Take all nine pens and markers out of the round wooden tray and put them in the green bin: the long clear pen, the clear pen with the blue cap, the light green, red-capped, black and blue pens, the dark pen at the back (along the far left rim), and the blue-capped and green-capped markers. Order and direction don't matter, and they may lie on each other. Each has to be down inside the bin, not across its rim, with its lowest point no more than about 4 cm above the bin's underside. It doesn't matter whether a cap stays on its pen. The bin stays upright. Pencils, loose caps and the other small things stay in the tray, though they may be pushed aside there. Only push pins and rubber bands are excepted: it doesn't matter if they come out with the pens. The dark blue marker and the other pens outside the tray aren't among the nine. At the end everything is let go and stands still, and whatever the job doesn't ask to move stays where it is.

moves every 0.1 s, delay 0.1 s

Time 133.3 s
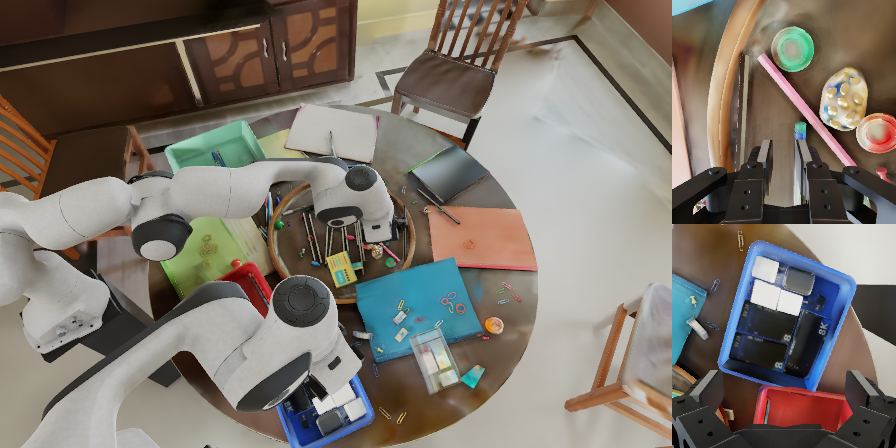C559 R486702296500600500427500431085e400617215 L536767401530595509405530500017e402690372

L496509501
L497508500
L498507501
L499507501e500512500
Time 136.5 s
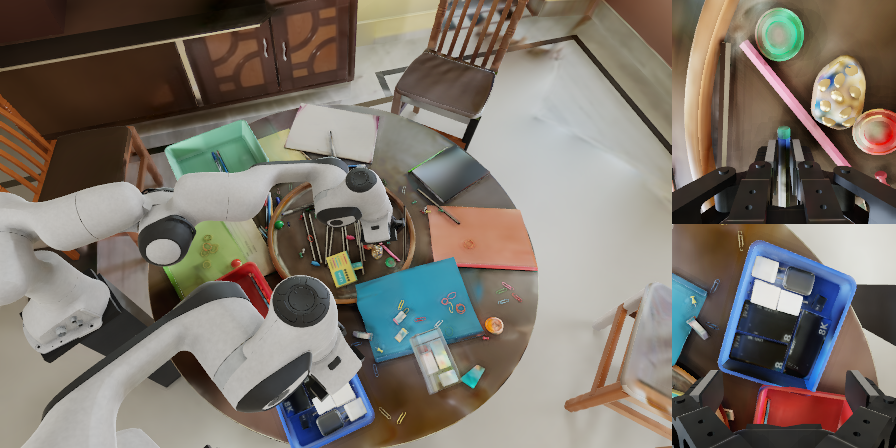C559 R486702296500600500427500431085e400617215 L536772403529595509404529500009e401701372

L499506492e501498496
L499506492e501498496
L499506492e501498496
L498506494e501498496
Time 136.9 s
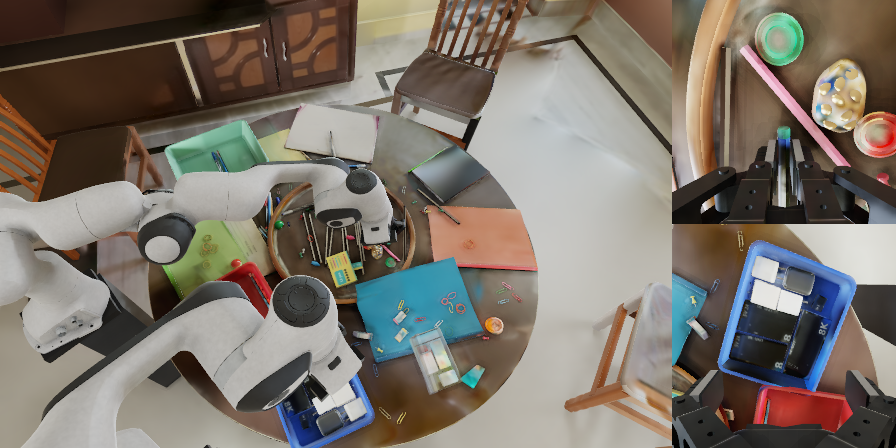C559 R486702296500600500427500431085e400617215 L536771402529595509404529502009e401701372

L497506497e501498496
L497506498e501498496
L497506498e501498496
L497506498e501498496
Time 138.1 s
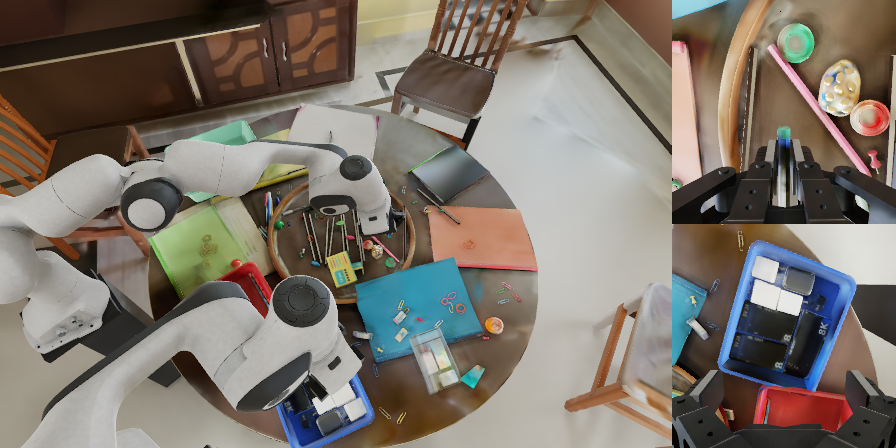C559 R486702296500600500427500431085e400617215 L535755405534594508406534497009e397679382

L379491513500498513491
L364523501497497516491
L357540497495494518491
L354543497494492519491
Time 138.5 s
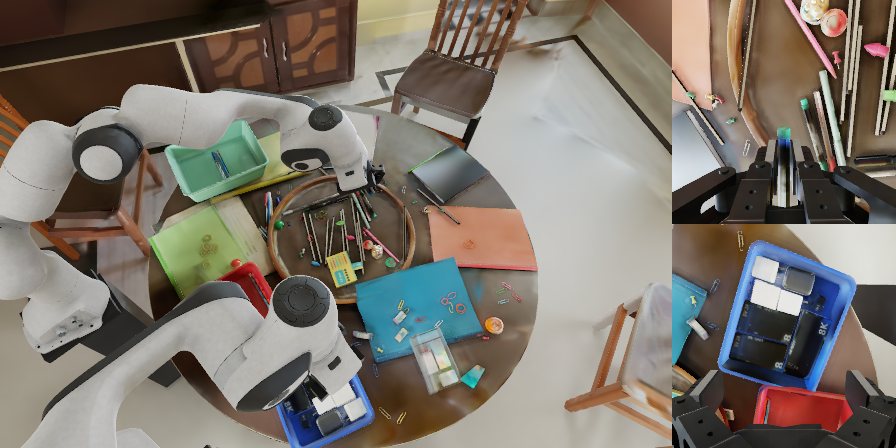C559 R486702296500600500427500431085e400617215 L517736422533594512407534491009e383653392

L358537500494490519491
L370521507496487516491
L387496522498485511491
L398479533501484508491
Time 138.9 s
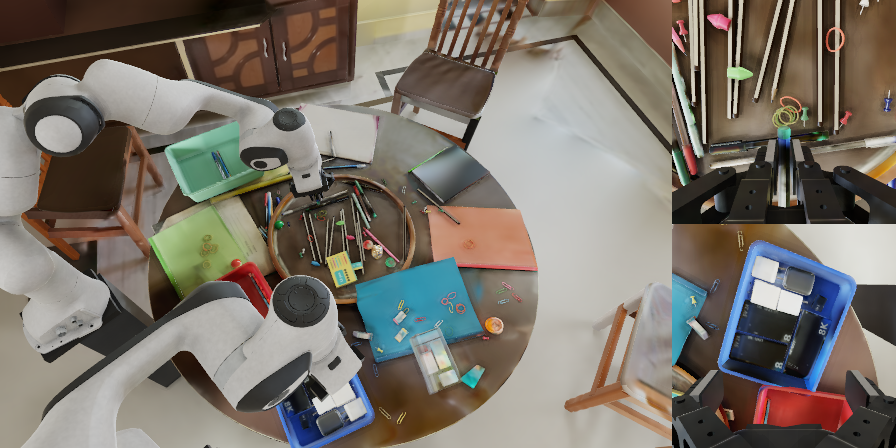C559 R486702296500600500427500431085e400617215 L479750425513599506403514479009e367638396

L403473538502484507491
L404474539502484507491
L404476538501486507491
L404479538501488507491
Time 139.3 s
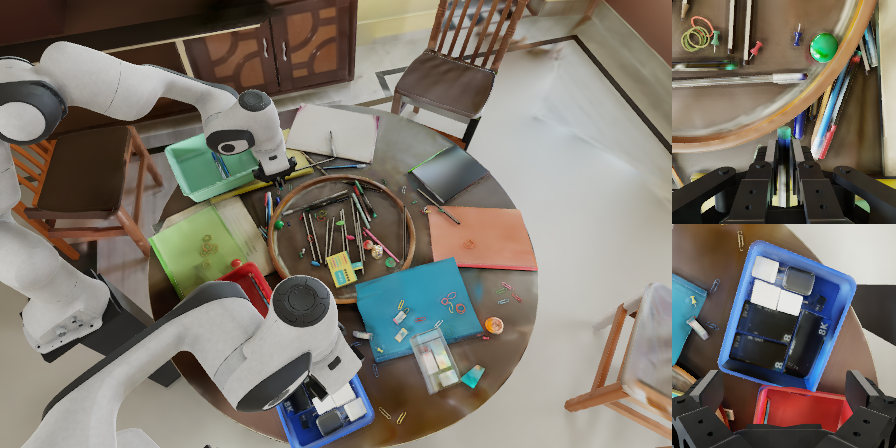C559 R486702296500600500427500431085e400617215 L452748437504600506407505462009e355628393

L405482539502492506491e466469467
L405484539502494505491e469473468
L408495537502497503491
L413505536503499501491
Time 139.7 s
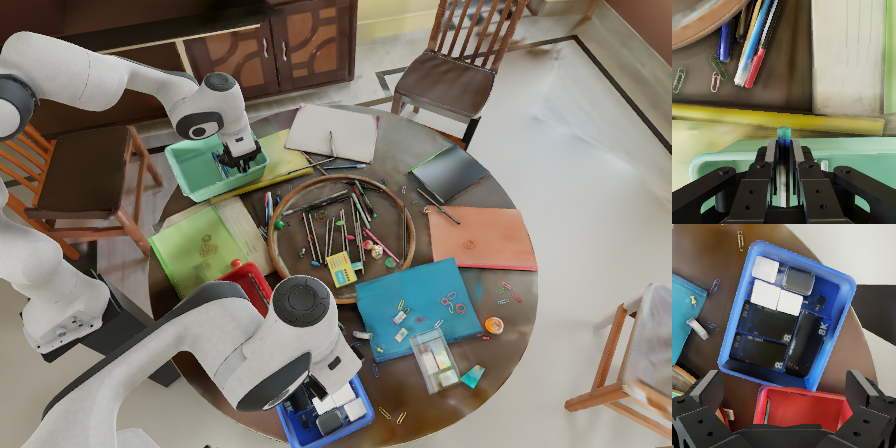C559 R486702296500600500427500431085e400617215 L424747449496600504412498453009e346622389

L433526529504500499491
L452544521503501498491
L475550512503502498491
L494552507503503498491
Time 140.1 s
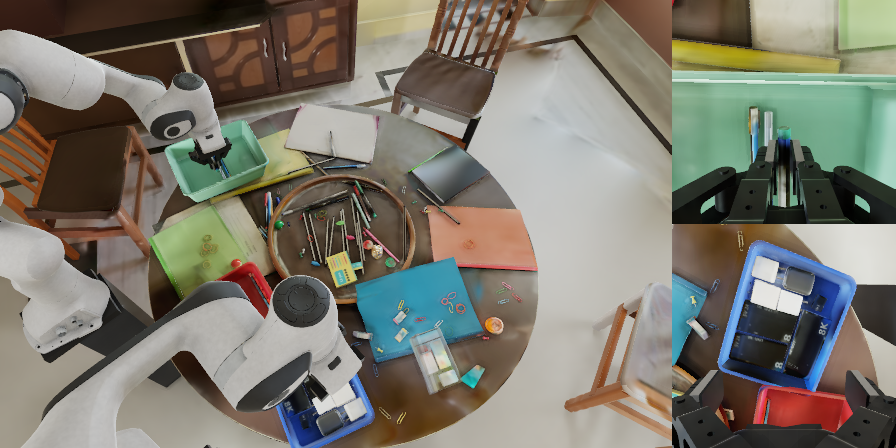C559 R486702296500600500427500431085e400617215 L402757457494600504413497451009e341621390

L504542507503502498491
L508531508504501498491
L509515511504501498491
L509502514504500498491
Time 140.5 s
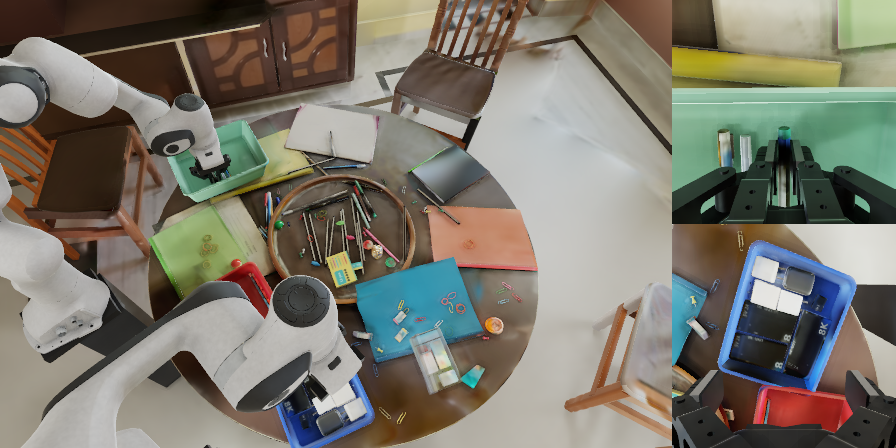C559 R486702296500600500427500431085e400617215 L399772455495600503412496453009e342626398

L508494516505500498491
L507492515505500498491
L506493514505500499491
L506493513504500499491
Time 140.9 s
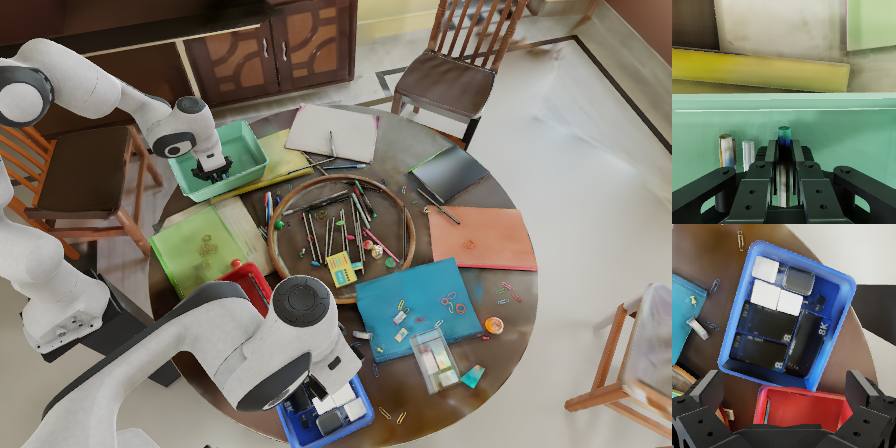C559 R486702296500600500427500431085e400617215 L400773456495600504412498453009e343628400

L505494511503500499491
L503496507
L501498503
hold
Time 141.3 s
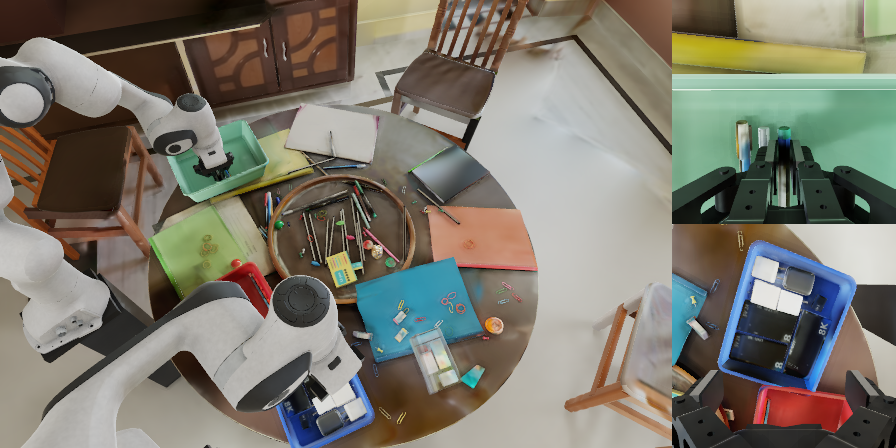C559 R486702296500600500427500431085e400617215 L402771459496600506412500453009e343628399

hold
hold
L499499499500500500514
L499499499500500500506
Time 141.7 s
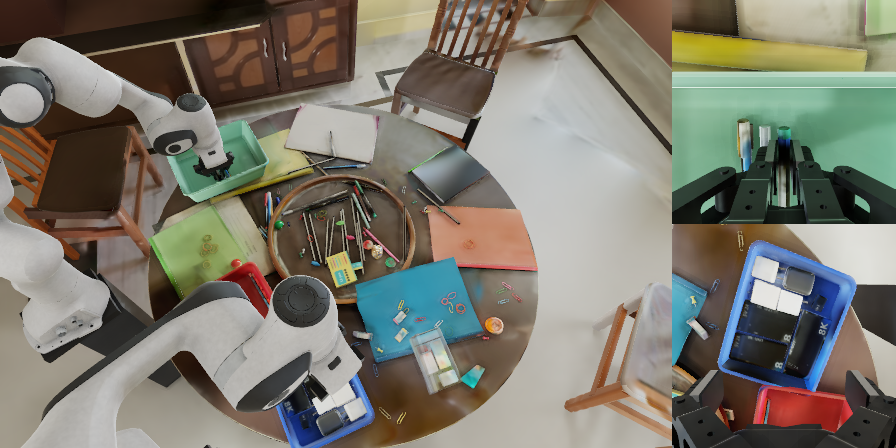C559 R486702296500600500427500431085e400617215 L402771459496600506412500453009e343628399

L499490499500500500506
L499480499
L502459498
L505440496
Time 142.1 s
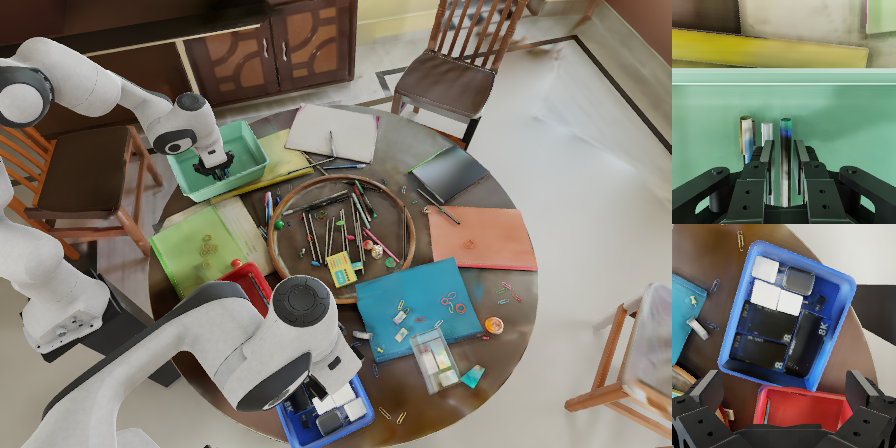C559 R486702296500600500427500431085e400617215 L402770460497600507412501452015e343627398

L523431487
L539429481
L560446473498502501500
L574465469498503499500
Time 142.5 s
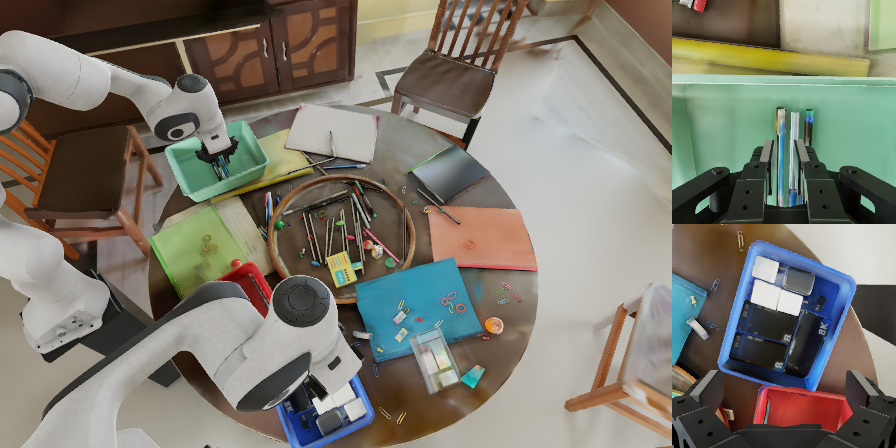C559 R486702296500600500427500431085e400617215 L411752458498600509412503452015e342621390

L582486466498502497525
L585501467497502496525
L586510471497502495522
L586514475497502494513
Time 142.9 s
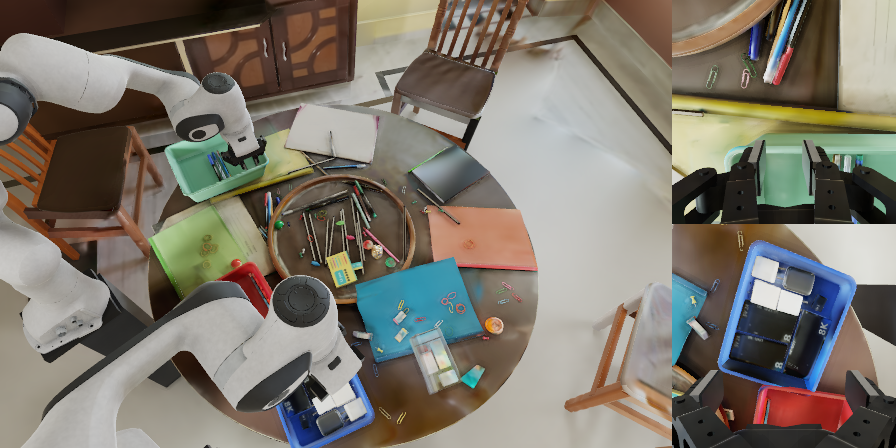C559 R486702296500600500427500431085e400617215 L439744447504599511411509456036e350623388

L588514478498502493500
L591513480498502491500
L593512480499502490500
L594512481500502490500e547541511
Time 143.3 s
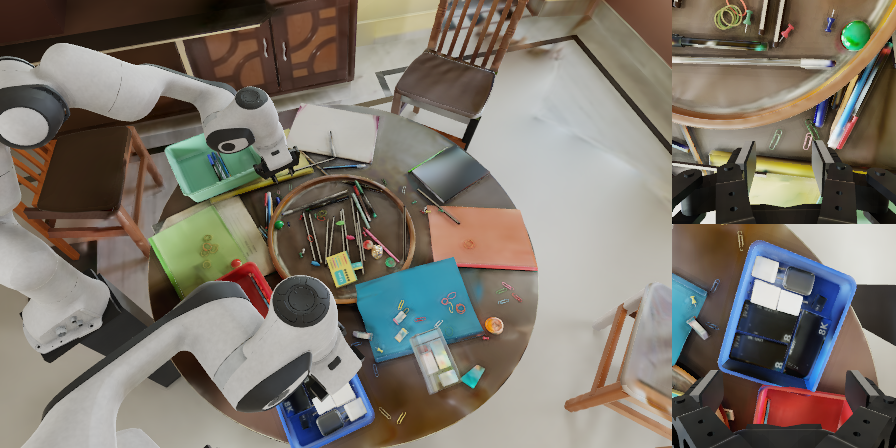C559 R486702296500600500427500431085e400617215 L461746439511599511411515458040e359629392

L595512481500502491500e551545506
L595512482500502491500
L596513482500502492500
L597516484500502493500
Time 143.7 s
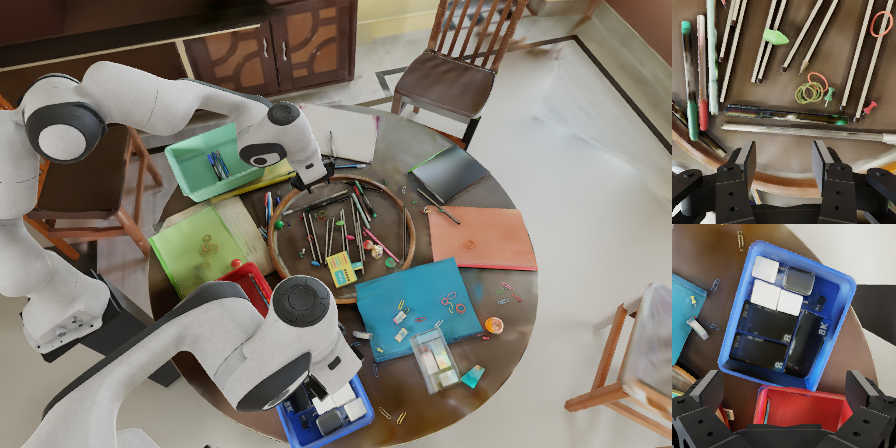C559 R486702296500600500427500431085e400617215 L488748431521597511411524461040e372640392

L592523488500501496500
L588530492
L573537498
L562541504
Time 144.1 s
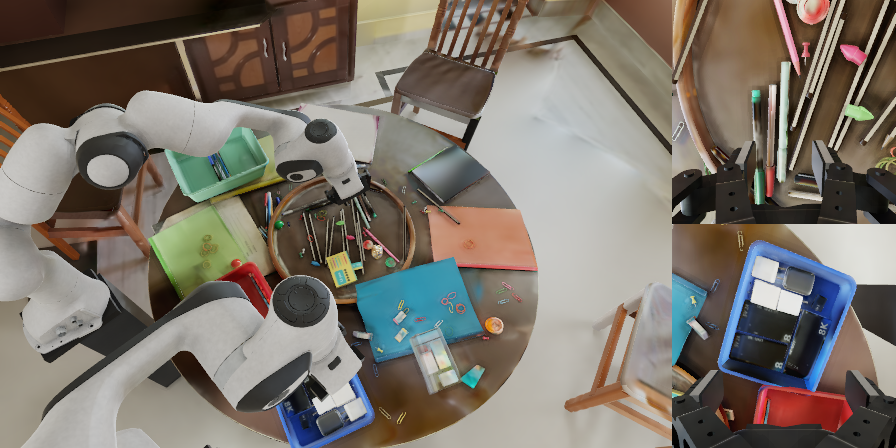C559 R486702296500600500427500431085e400617215 L513753423526596511411529463040e387658390

L546536512
L534525519
L524506524501498497500
L511498521
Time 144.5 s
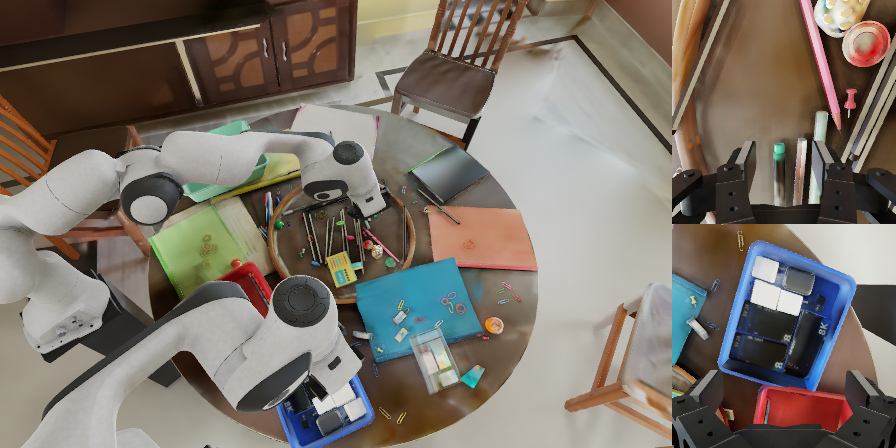C559 R486702296500600500427500431085e400617215 L526766421525596511412528462040e397681385

L504497514
L500499509
L498500506
L497501504
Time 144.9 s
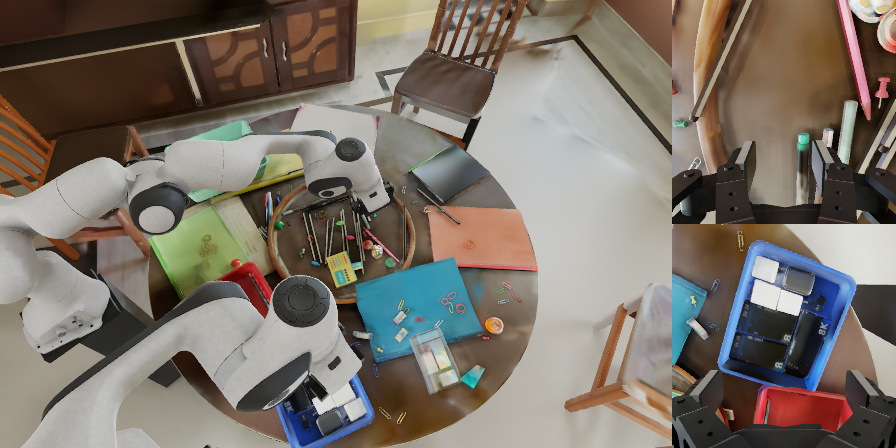C559 R486702296500600500427500431085e400617215 L528765424527595513413530461040e398687383

L498501504
L500500502
hold
L501499498
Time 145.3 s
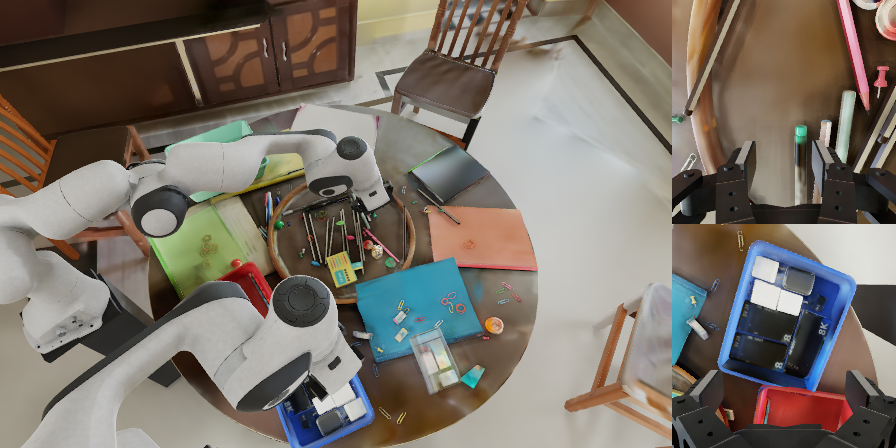C559 R486702296500600500427500431085e400617215 L528766426525596513412529462040e398690383

L501499497
L500499497
L500499498
hold
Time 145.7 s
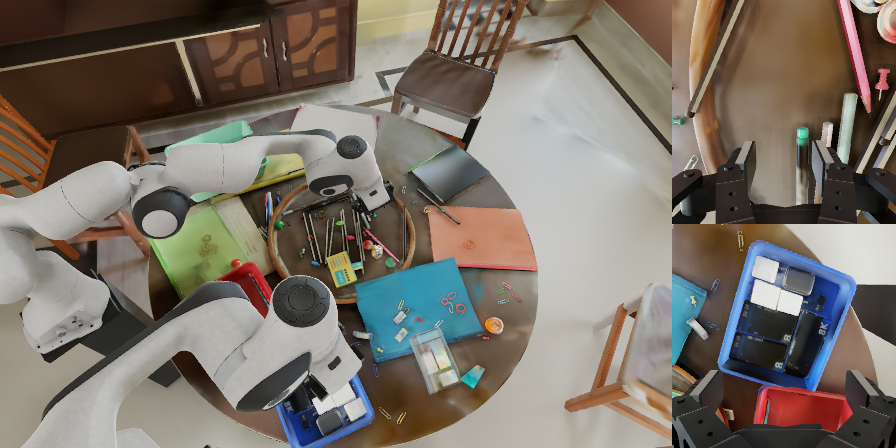C559 R486702296500600500427500431085e400617215 L528766425526596512412529462040e398690383

hold
hold
hold
L497504499500500500475
L494508498500500499475
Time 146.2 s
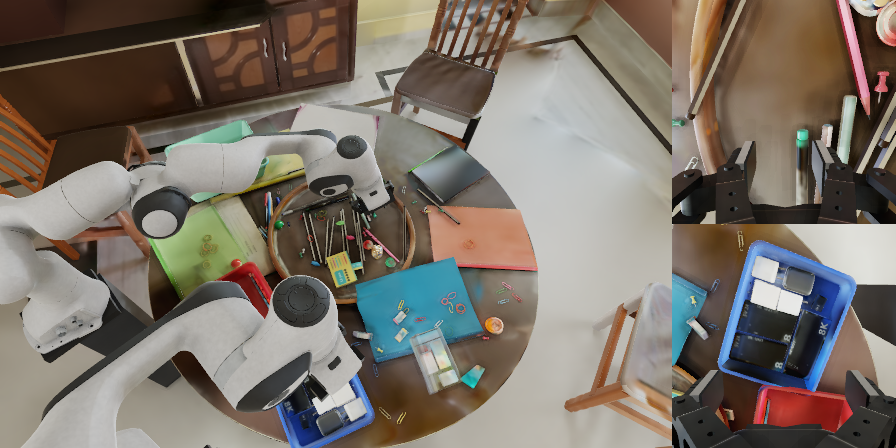C559 R486702296500600500427500431085e400617215 L528766425526596512412529462039e398690383

L494510498500500499478
L494510499500500500488
L494506499
L496503499
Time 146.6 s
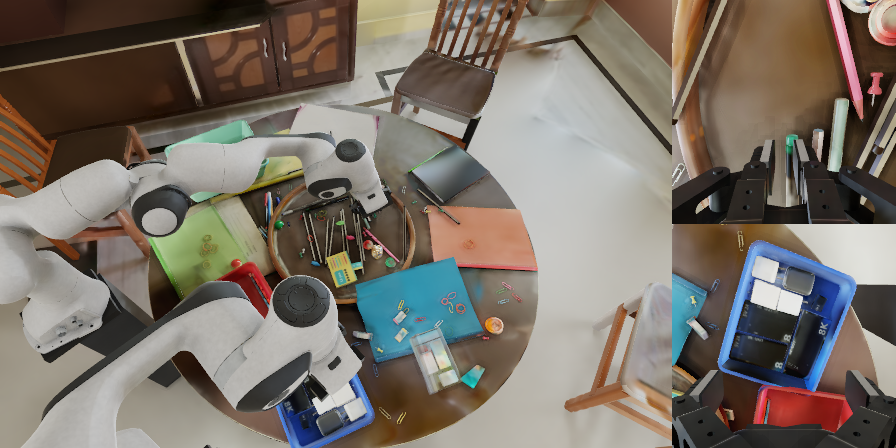C559 R486702296500600500427500431085e400617215 L527769424525596511412527462015e398690384

L498502500
L499502500
L500502501
L500503502
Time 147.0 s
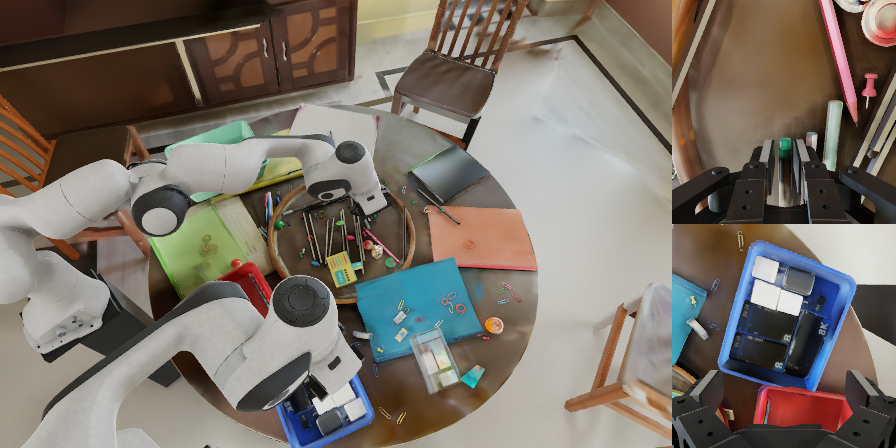C559 R486702296500600500427500431085e400617215 L526771424524596510411527462015e398690384

L501504502
L501505503
L501506503
L501507503
L501508503
L501509503
L501509503501499498485
L502509503501499498485
L502510503501499498488
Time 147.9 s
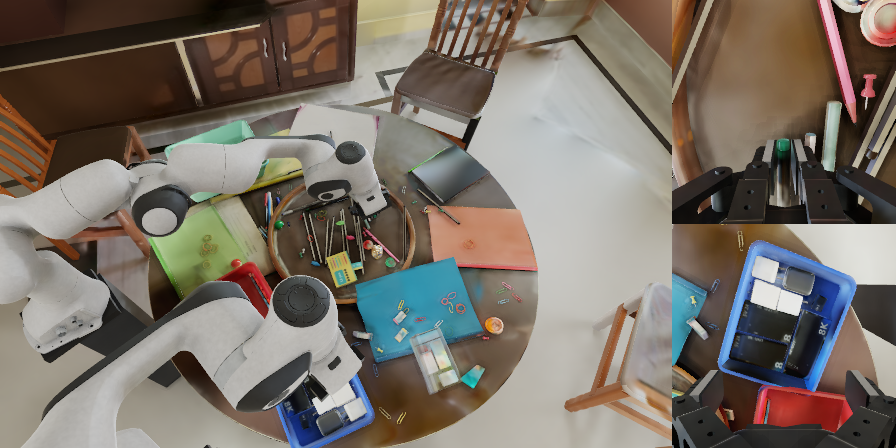C559 R486702296500600500427500431085e400617215 L526771424524596510411526462009e398690384

L502510503501499498491
L502509503501499498491
L502509503501499498491
L502509503
L502509503
L502509503
L502509503
L502509503
L502509503
L502509503
L502509503
L502505503
L502502503
L502499503
L502497503
L502494503
L502491503
L502487502
L502482502
L500475501
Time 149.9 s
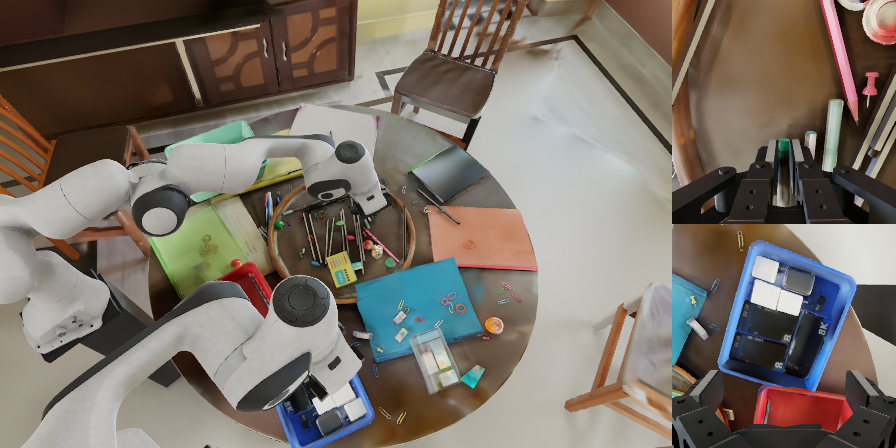C559 R486702296500600500427500431085e400617215 L526771424525596511411527462009e398689384

L496470499
L484460500
L471452500
L447450507
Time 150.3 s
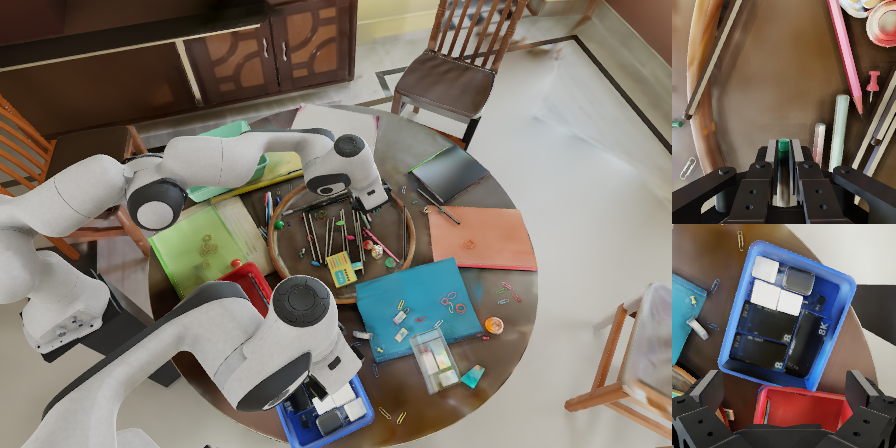C559 R486702296500600500427500431085e400617215 L527762425527596510412529462009e395680387

L425450512
L404462517499498505491
L383485513497499510491
L370513503494500515491
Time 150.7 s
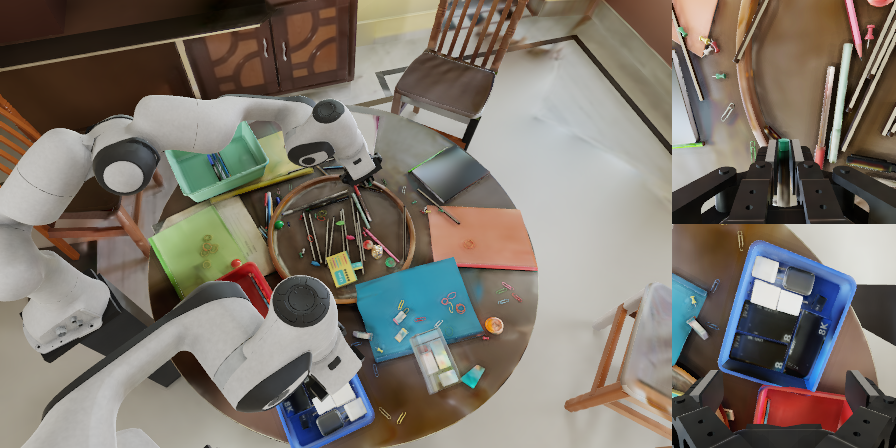C559 R486702296500600500427500431085e400617215 L514739438532594513415534460009e384658393

L368528497492501516491
L374525500491500514491
L385507510492499511491
L392492519494498509491e447449490
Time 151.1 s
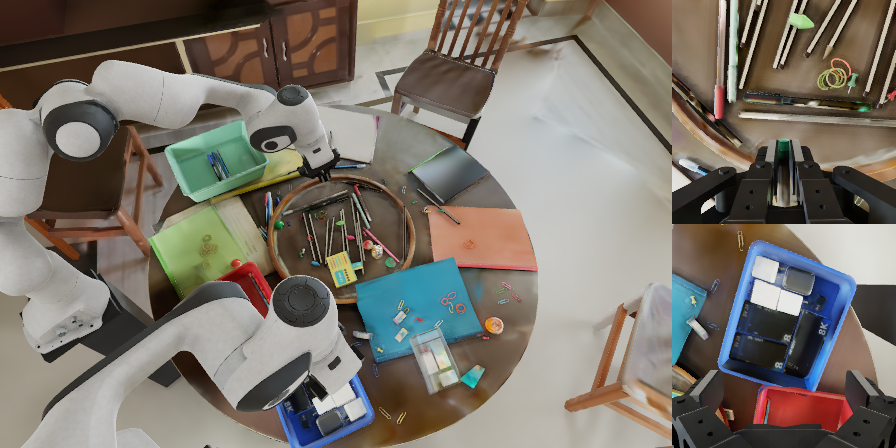C559 R486702296500600500427500431085e400617215 L485747440518598504411518458009e371643398

L395485522494498509491e450452485
L395485522495498509491
L395486522495498510491
L394491522496498509491
